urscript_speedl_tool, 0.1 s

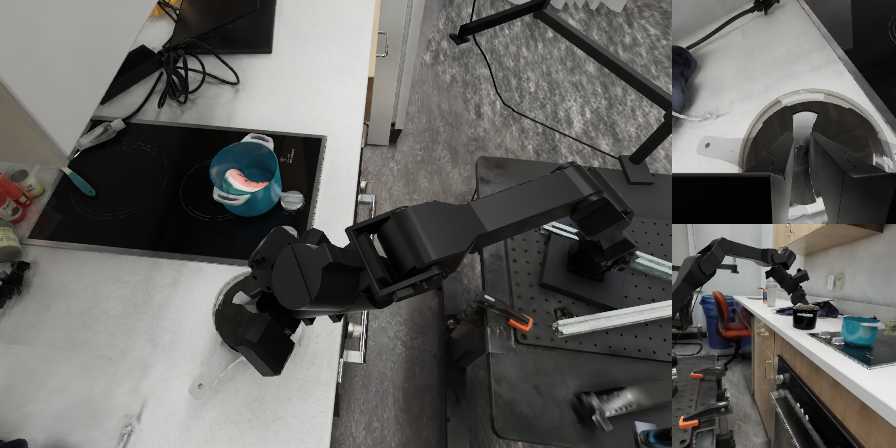R -105 507 183, -77 62 11, 36 29 89, 9. Camera 623, 0 86 51, 100 0 0

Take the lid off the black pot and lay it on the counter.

speedl(in_tool([0.022, -0.012, -0.043, 0.00, 0.00, 0.00]), a=5)
rq_move(255)
